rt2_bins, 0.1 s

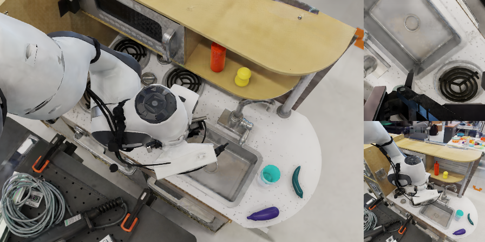R 522 -100 150, 13 -3 -99, -77 63 -12, 88. Camera 287 -270 1078, 29 19 -94, 56 -83 0

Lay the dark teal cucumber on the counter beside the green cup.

1 128 128 128 128 128 128 1
